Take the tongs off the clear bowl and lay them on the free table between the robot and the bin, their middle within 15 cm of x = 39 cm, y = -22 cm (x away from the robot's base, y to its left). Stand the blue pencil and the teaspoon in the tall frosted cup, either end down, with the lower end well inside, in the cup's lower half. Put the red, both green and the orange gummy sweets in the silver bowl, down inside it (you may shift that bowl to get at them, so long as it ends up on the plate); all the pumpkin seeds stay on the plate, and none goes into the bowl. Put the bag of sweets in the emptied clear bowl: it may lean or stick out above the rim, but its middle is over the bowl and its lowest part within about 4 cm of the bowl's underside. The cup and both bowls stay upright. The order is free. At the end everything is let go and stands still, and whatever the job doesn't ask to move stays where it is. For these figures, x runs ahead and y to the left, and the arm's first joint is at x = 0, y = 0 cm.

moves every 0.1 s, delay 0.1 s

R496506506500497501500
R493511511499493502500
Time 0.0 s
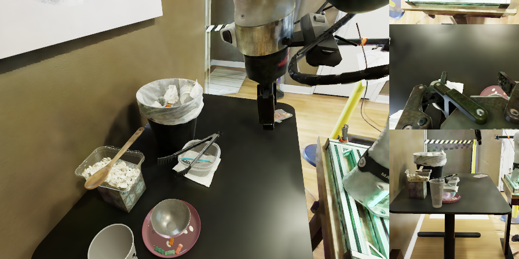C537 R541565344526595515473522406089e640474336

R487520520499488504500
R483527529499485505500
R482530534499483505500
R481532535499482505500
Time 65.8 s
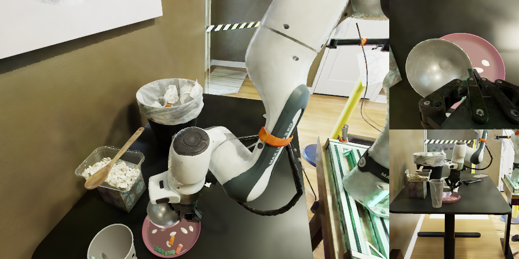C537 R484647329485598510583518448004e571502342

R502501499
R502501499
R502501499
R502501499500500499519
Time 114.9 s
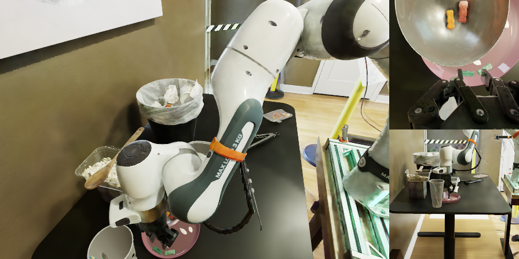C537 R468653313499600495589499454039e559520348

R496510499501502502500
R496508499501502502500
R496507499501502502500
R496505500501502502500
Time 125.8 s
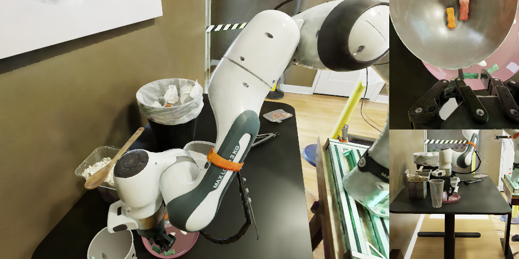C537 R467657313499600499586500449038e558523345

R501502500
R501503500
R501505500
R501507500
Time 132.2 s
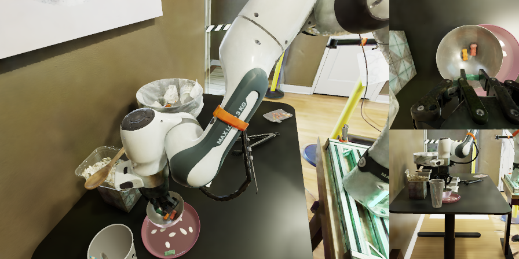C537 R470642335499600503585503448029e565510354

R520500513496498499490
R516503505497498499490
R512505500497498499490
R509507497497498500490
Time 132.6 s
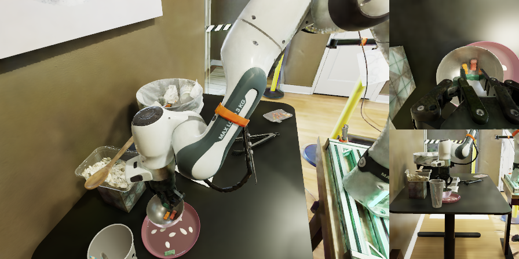C537 R473645339500600502585501448029e566510357

R507508498
R506505499
R505503500
R504501500
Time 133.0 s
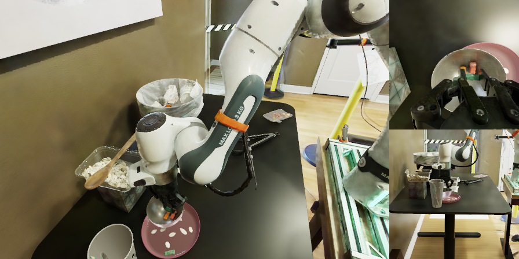C537 R474650339500600500585500448029e565512357

R503500500
R503500500
R502498500
R502496500
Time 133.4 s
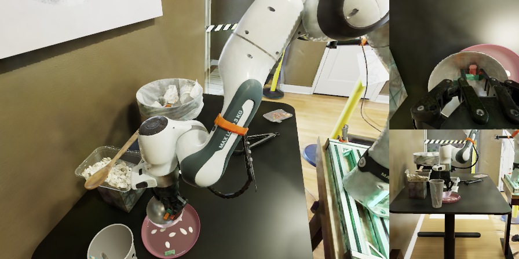C537 R475653339500600499585500448029e564513357

R501494500
R500492500500498500514
R500491500500498500510
R500491500500498500510
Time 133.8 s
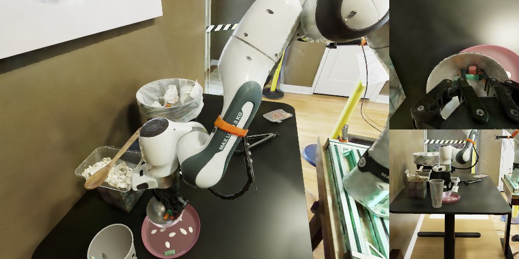C537 R475654338500600499585500448033e563514357

R500491500
R501491500
R502492500
R503493500
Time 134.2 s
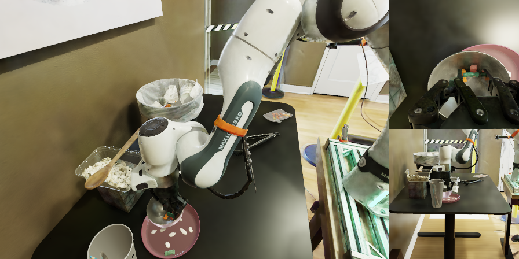C537 R474653339499600499586500449040e564514357

R503494500
R505496499
R506498499
R507499499
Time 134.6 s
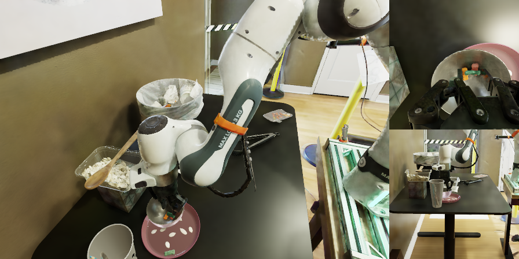C537 R473652339498600499586501449040e564513357

R506500499
R504499499
R502499499
hold
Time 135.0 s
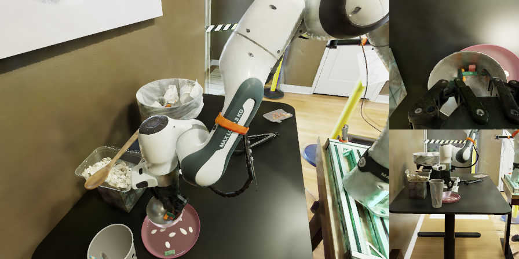C537 R475652339500600499586500449040e564513357

hold
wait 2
R500488500
R500476500
R500462496500498500500
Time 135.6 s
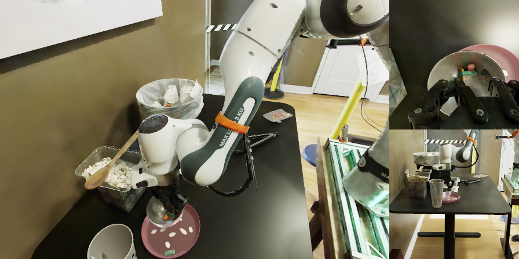C537 R475651338500600499586500449040e565512357

R502453493500497500500
R505462484501490501500
R508475477501483501500
R511490469501478500500
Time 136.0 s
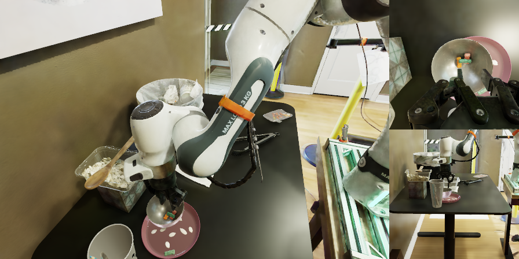C537 R475639334500600500589500455040e569506355

R511500465502475500500
R509503464503473501500
R506504465504473502500
R502502477503480502500
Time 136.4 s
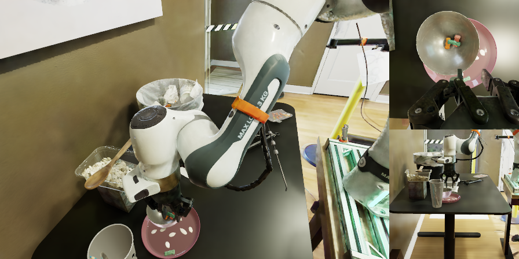C537 R479637322501600500598499478040e570504353

R500504481503484502500
R498506485503486502500
R498508486503488502500
R497507490502491502500
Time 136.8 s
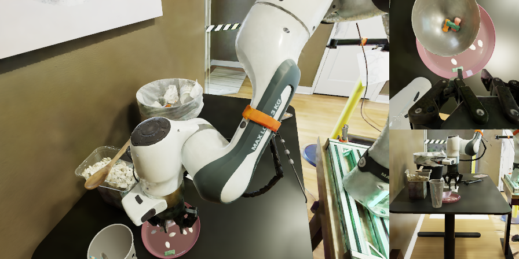C537 R481637314500600502600500496040e570503350

R496509491501495502500
R494511493501497502500
R493512493501498502500
R492512492
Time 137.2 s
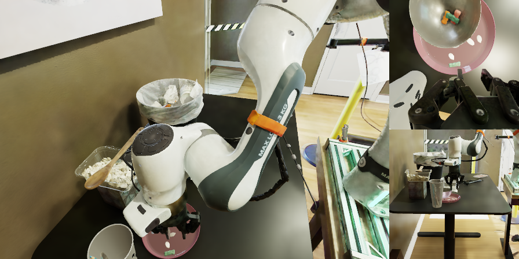C537 R483638311501600502600499500040e570503348

R492513492
R491513492
R490513492501500503500
R488511495501501503500
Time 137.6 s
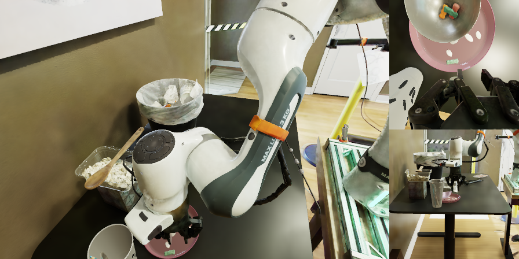C537 R484640309501600502600499502040e569504348

R487510497501501504500
R486508499500501504500
R486508500500502504500
R486508500500502504500
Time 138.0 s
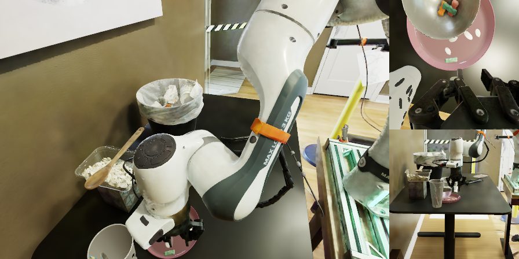C537 R485640308502600503600498502040e569505347

R486508500500502504500
R486507499500501503500
R489506499
R492504499
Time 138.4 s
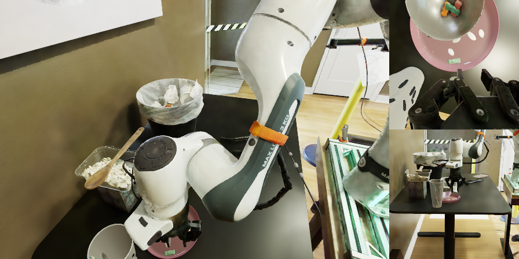C537 R482642308499600503600501501040e568506347

R496502499
hold
hold
R501498500
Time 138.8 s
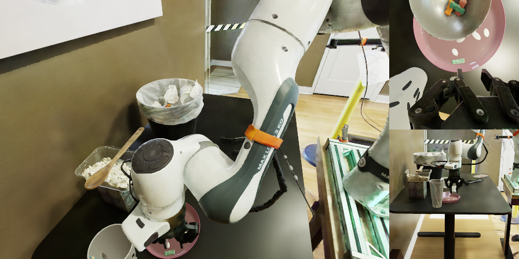C537 R481643308499600503600501501040e566508348

R501498500
R502498500
R502498500
R502498500
R502498501
R502498501
R501498501
R495507505500497500500
R489516508500494500500
R485526509500493500500
R484533507499493499500
R484535504499493499500
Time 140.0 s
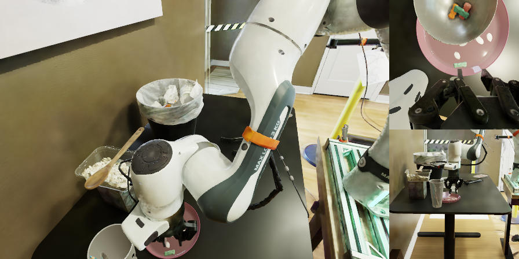C537 R479645310498600504600501504039e565509348

R487529500499495500500
R489525498499496500500
R491521497499497500500
R492517497499497500500
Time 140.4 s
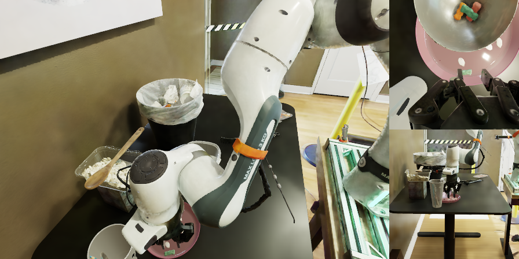C537 R477652311499600504600500507039e562515348

R493513498
R494510498
R494509499
R495508499
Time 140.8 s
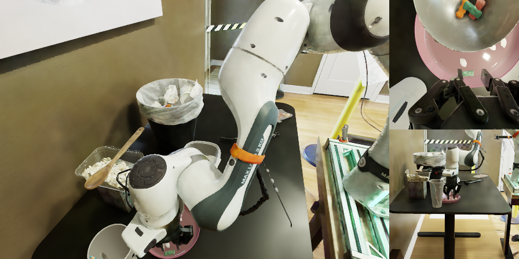C537 R477654311499600504600500508039e561517348

R495508499
R495508499
R496508499
R497507499
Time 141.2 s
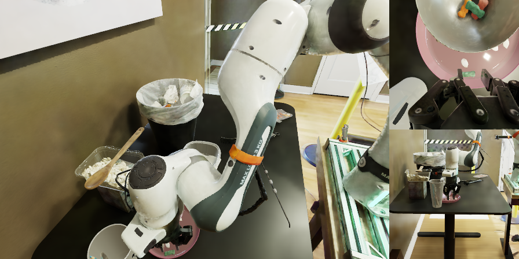C537 R476655311499600504600501509039e560518348

R498504499
R499502499
hold
R500500500
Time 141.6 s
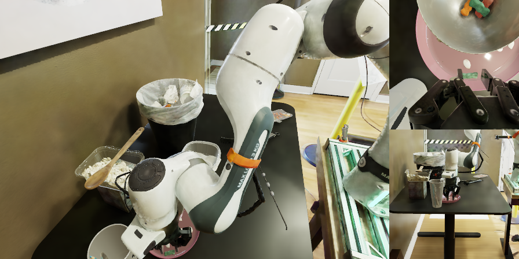C537 R476657310499600503600501510039e560519348

R500502501
R500505501
R501508501
R501509500
R500507500
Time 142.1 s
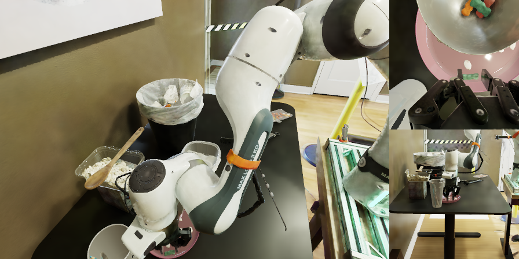C537 R476659311499600503599501510039e559520348

R500504499
hold
hold
hold
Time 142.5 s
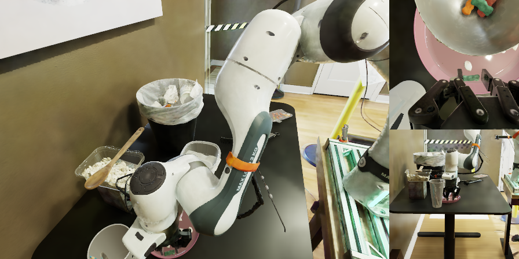C537 R475660310499600503599501510039e559521348

hold
R501501500500501500461
R501501500500501500461
R501501500500501500465
R502502500500501500474
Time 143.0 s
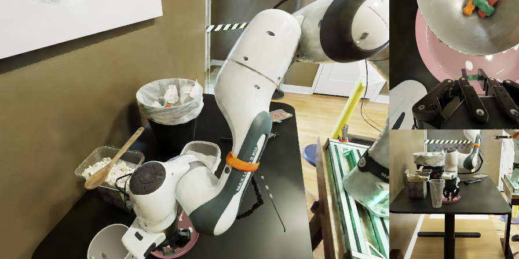C537 R475659310499600503599501510026e559521347

R502502500500501500475
R502502500500501500475
R502502500
R502502500
R502502500
R502502500
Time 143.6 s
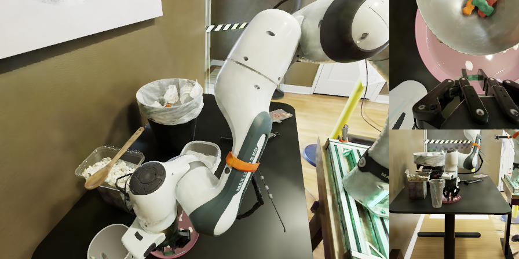C537 R475659310499600503600501510025e559521347

R504490501
R506478502
R507460503
R508443504
R509433509499501500490
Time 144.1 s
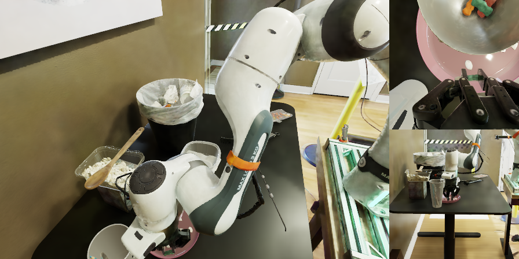C537 R475657310498600503599502510025e560519348

R512431515499502498490
R514444521500510497490
R514458523499516497490
R513472525499521498490
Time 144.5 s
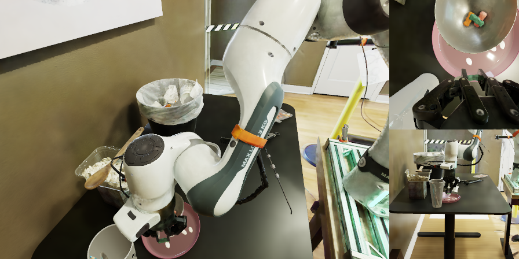C537 R473643314495600503600505504025e564511350

R511481528499525498490
R508485531499526498490
R505485532498527499490
R503485531498527500490
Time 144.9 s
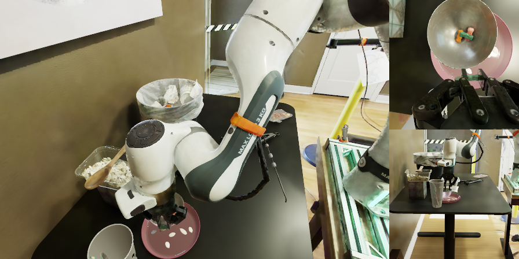C537 R473641322496600504598505480025e566508351

R501484530498528501490
R501487527498528502490
R501489524498528502490
R502495520498523501490
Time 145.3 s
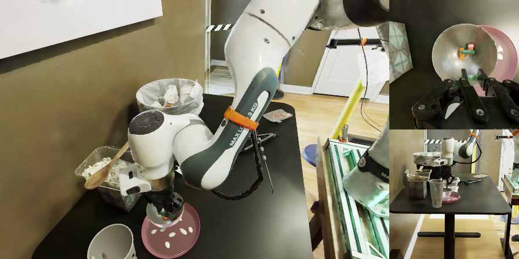C537 R471641332494600505587507450026e567508353

R503499517498519501490
R503507510498513500490
R503513504498507500490
R502516500497504499490
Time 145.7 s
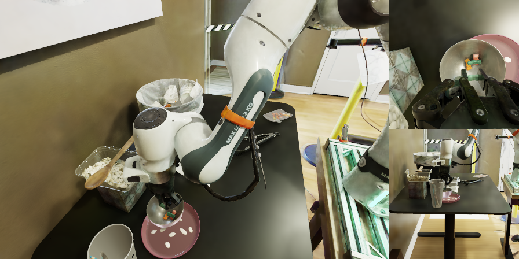C537 R471643338494600506579509439026e567508354

R501514498498502499490
R500510497
R498506497
R496503497
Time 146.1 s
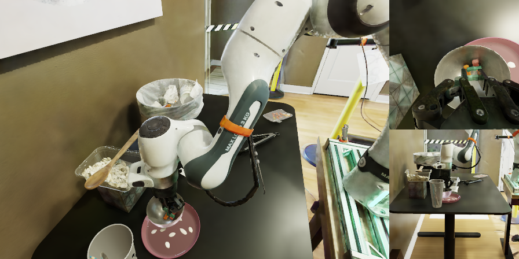C537 R473650338495600505577507437026e564511354

R495502498
R494503499
R494503499
R494503499
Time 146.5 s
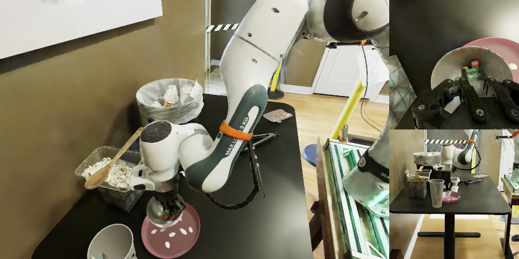C537 R473653338495600505577507437026e563513353

R494500499
R494497499
R494494499
R494493499
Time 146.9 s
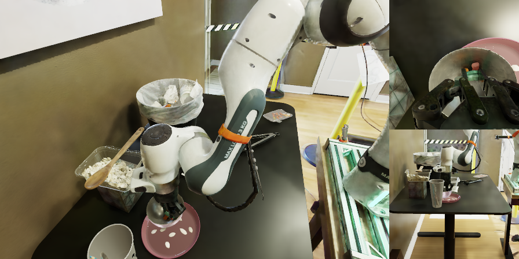C537 R472655338495600504577507437026e563514353

R496494499
R499496499
R501497500
R503498500
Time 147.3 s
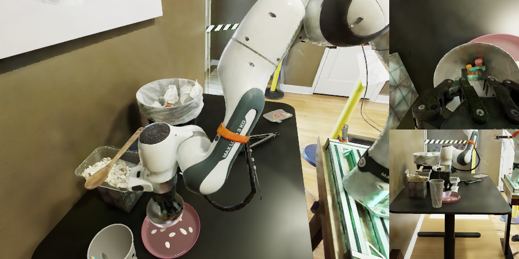C537 R470653337493600504577508437026e563514353

R503499500
R504499500
R503499500
R502498499
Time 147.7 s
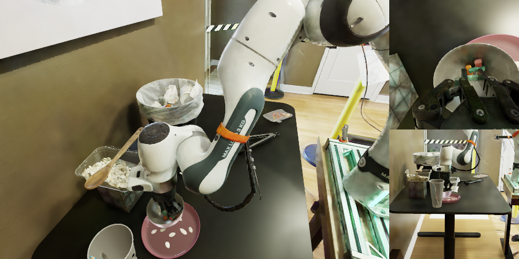C537 R471654338494600504577507436026e563514353

R501498499
R501498499
R501498500
hold
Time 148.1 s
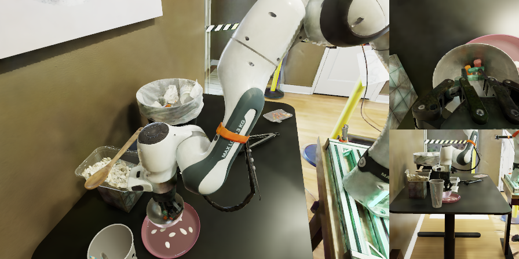C537 R471654337495600504577507436025e563514353

hold
hold
hold
hold
hold
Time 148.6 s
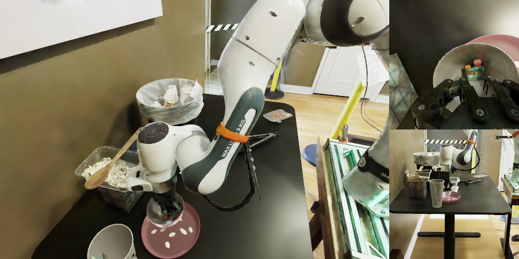C537 R471653337495600504577507437025e563514353

hold
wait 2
R501500500499500500514
R501500500499500500514
R501500500499500500514
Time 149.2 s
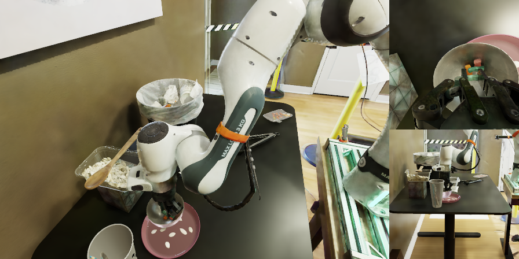C537 R471653337495600504577507437033e563514353

R501500500500500500506
hold
hold
hold
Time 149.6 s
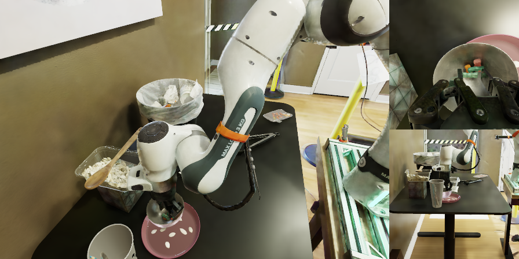C537 R471653337495600504577506437039e563514353

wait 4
R500488501
R500477501
R502456503
R505439504
R517437516499505499506
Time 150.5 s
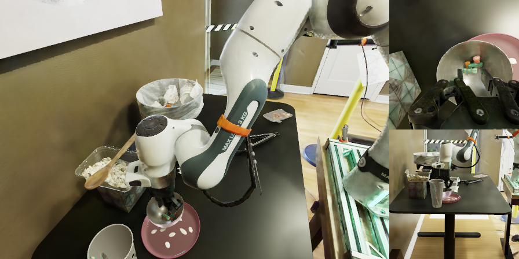C537 R470644338494600504577507437039e567508354

R529441527499510499506
R538461535499512499505
R542479538499513499500
R541492535499514499500
